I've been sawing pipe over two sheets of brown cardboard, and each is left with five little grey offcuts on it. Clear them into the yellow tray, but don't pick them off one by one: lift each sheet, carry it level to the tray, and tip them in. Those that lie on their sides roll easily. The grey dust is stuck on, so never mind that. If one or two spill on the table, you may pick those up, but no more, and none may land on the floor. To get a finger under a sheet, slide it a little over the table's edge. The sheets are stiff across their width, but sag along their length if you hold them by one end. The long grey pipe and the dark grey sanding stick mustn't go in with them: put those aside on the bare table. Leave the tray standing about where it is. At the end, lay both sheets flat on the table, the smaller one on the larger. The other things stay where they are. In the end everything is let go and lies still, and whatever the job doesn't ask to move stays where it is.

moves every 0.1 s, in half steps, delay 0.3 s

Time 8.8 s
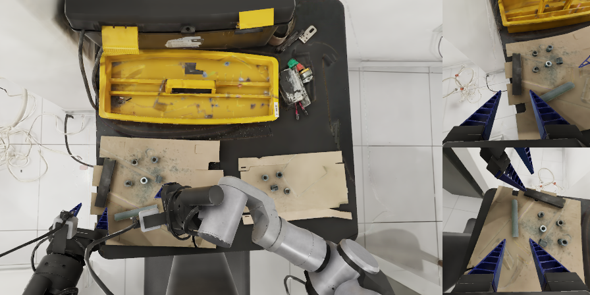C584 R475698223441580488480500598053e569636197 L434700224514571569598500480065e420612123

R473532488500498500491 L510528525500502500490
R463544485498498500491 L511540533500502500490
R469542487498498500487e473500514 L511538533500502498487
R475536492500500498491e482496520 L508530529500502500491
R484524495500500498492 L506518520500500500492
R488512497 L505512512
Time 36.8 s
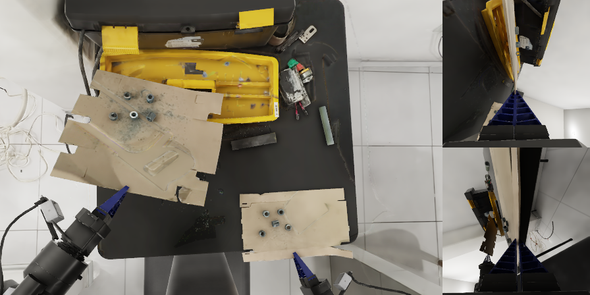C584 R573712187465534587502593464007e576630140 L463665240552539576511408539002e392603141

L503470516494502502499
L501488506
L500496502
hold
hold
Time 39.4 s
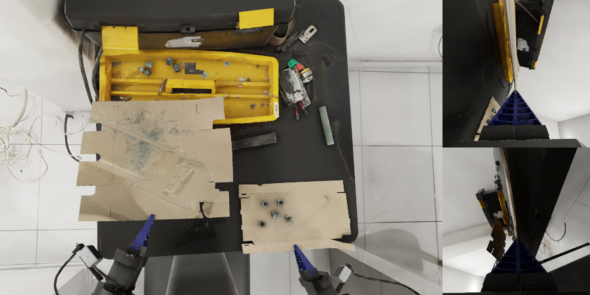C584 R572706195465522591495596474003e579633149 L476673219534523591499403525002e424609119

R499494512506500501498 L505532461504500502499
R497492516508500503498 L504536453508500501499
R498492520508500505499 L505548443506502501499
R498490520510502505499 L504550448
R498486520512502505499 L504558450
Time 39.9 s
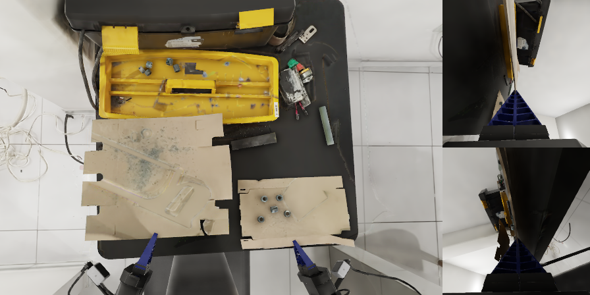C584 R571705198464519591493597477002e579634152 L477682207533516593499402518002e428613120

R497486516510500503499 L503550460
R499484516512500503499 L503552466494502501499
R500480518514502505499 L503562468490500499499
R499486514512502503499 L502544478492500501499
R499484514512500503499 L501538488486500501514e491508511
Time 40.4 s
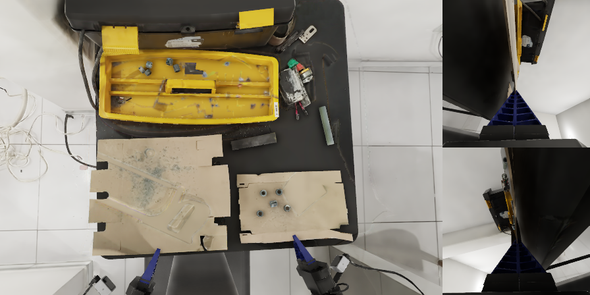C584 R570702202464513592491598482002e579635154 L477695196533516593499401517002e432621125

R500476518514500505499 L501546490480500500512e485504507
R500470518514502505499 L505532494486504499507
R499468516510502503499 L502520498490502499500
R499466512508500501499 L500510498
R499466510e446480406
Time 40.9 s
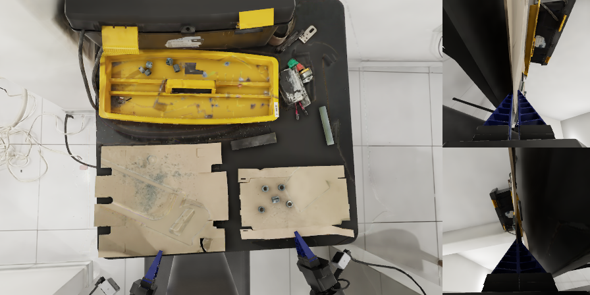C584 R570697206465505593488599490002e577635153 L478706192533527590499404529012e433624128

R501464506506502498499e462480431
R497470506506500498499
R496480504
R498482504
R498484504504500502499
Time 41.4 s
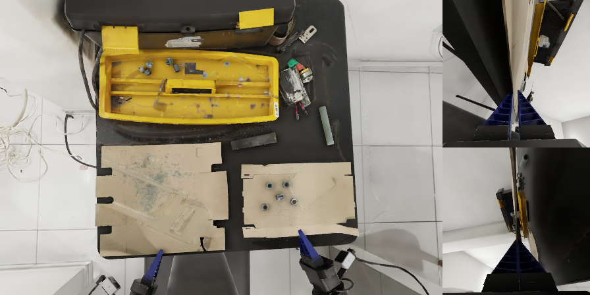C584 R570691208465502594487599493002e571632143 L478707192534529590499405531012e432624128

R498484504
R496484504
R498484504
R498488504e509492489 Le491504507
R498494502e512494495 Le491504507
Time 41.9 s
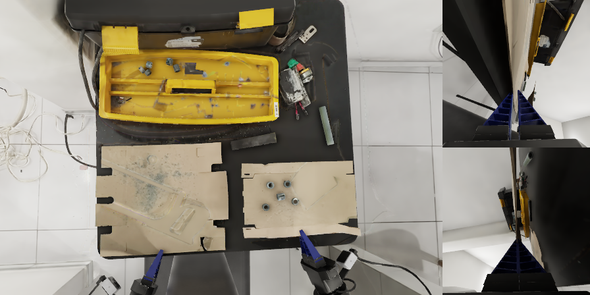C584 R570688208465501594487599494002e570631139 L478707192534529590499405531012e432624129

R494498499
hold
hold
R500496502
hold
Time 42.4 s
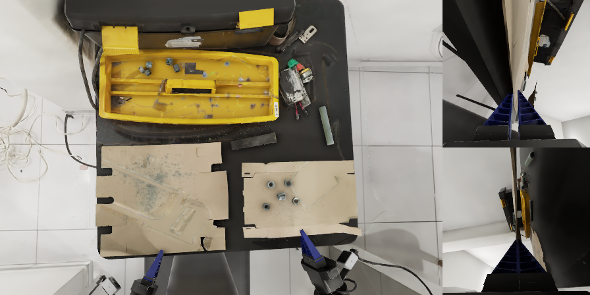C584 R570687209465501594487599495002e570629137 L478707192534529589499405531012e431624129

hold
hold
hold
hold
hold
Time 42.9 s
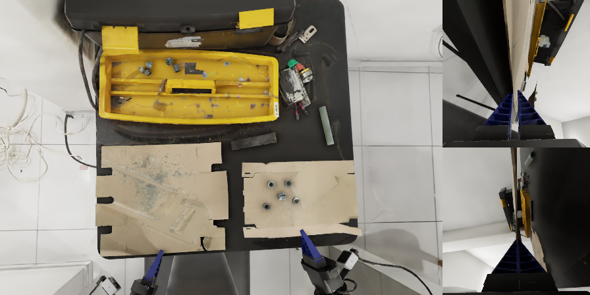C584 R570687209465500594487599495002e570629137 L478707192534529590499405531012e431624129

R497500508 L497500492
R492500519 L495498484
R481502540 L487494469
R472504555500498500499 L482486457
R469502563 L477470464498500500524
R469502565 L476454476498500500524
R469502561 L477450486500500500513
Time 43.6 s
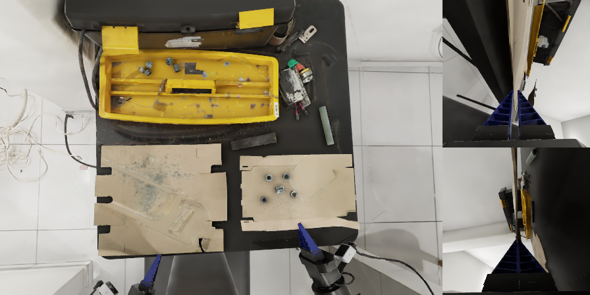C584 R567687216465500594487599495001e568630138 L475705187533529590499405531012e429621127

R471502559e501508514 L469448493500500500524
R473502558e505508516 L461444495500498500523
R471502557 L457440496500498500512
R481500540 L474460498
R479502540 L470462499500500500521
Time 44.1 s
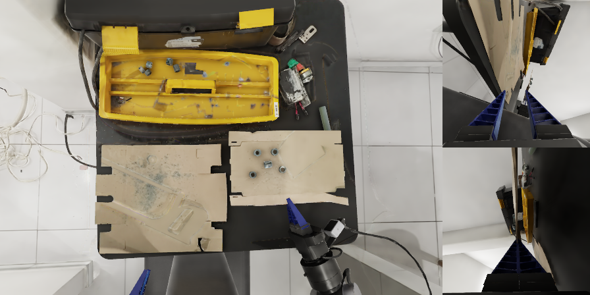C584 R560687232464500593487599495001e565633141 L467692183534529590499405531056e421610121

R476506550500498500499 L460452497500500500521
R469502559e507512530 L453446496500500500511
R481504540e511506517 L470462499
R479504538 L470462499500498500519
R476504552 L460450497500498500519
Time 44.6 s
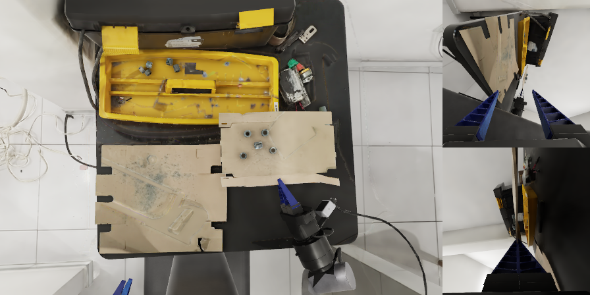C584 R555687244464499593488599496001e565635146 L459681182534529589500405531077e412599119

R471498561 L453444496500500498510
R483500536 L474468498
R483492534492498499499 L482478500500500500508
R480488548484498497499e525492490 L478474500500500500508
R483466542482498496499e548480472 L484482499500500500505
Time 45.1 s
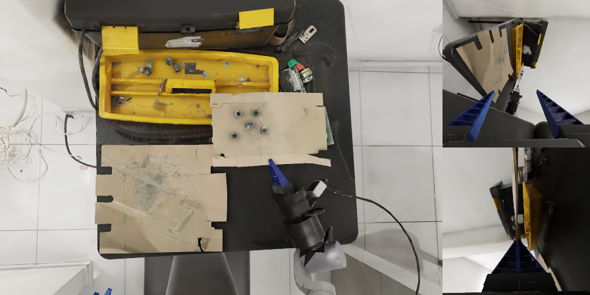C584 R549687257463499593488599497001e567637151 L449669181534529590499405531095e405586120

R486460523474496496499 L496494500
R491450513469496495499
R493446513469496495499
R490464505484496495499
R491470507486496495499
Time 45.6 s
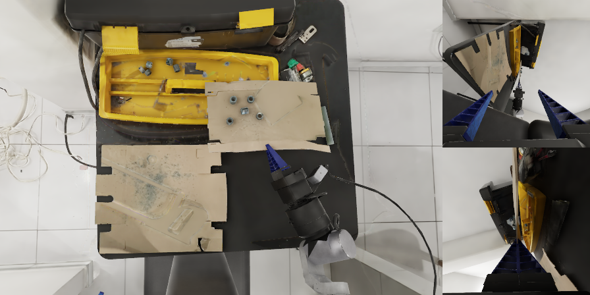C584 R547682265463519591490597476001e577632148 L446666181534529590499405531102e402583120

R499474510478498496499
R495466512484496495499
R490480505490498499499
R494486504490498499499
R499488506488498499499
